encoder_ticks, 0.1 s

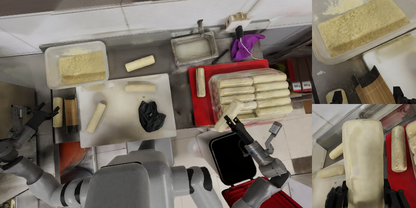R joints -75 22 82 -118 84 52 52, 209 -447 248, 86 39 -32, 10 -75 -65, 45. L joints 25 43 -56 -118 -14 59 -70, 359 434 184, 74 -30 -60, -37 -93 1, 72. Camera 246 -100 952, 9 -1 -100, -11 -99 0
1200,2297,2978,705,3007,2634,2641,45,2329,2535,1409,703,1885,2715,1254,72

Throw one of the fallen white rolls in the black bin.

1185,2246,3007,724,2977,2646,2680,41,2329,2535,1409,703,1885,2715,1254,72
